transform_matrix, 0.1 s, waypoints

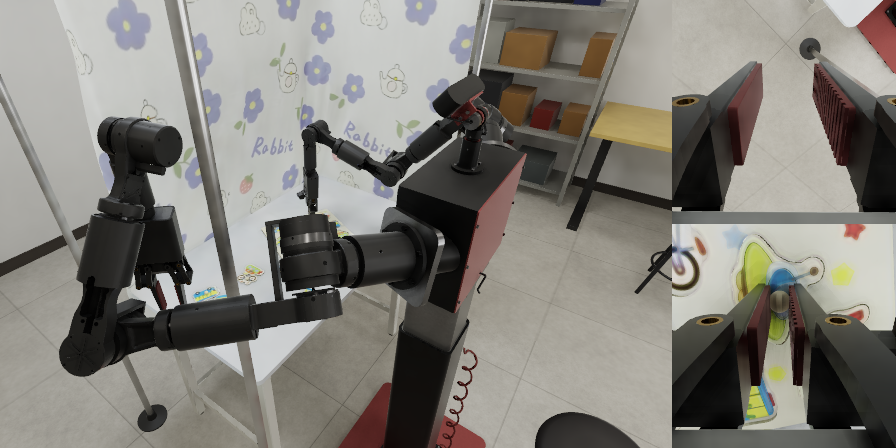R 571 -233 24, 1 0 -100, 78 -63 1, 11. L 303 529 341, 3 -2 -100, -71 -71 -1, 31. Camera -304 806 931, 49 -67 -56, -81 -59 0
right matrix: 0.628 0.778 0.013 0.571 0.778 -0.628 0.000 -0.233 0.008 0.010 -1.000 0.024; gripper: 0.011
left matrix: 0.705 -0.708 0.030 0.303 -0.708 -0.706 -0.020 0.529 0.035 -0.006 -0.999 0.341; gripper: 0.031

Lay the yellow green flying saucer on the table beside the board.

right matrix: 0.626 0.780 -0.002 0.576 0.780 -0.626 0.001 -0.232 0.000 -0.002 -1.000 0.040; gripper: 0.000
left matrix: 0.706 -0.707 0.030 0.303 -0.707 -0.707 -0.021 0.529 0.036 -0.006 -0.999 0.341; gripper: 0.032
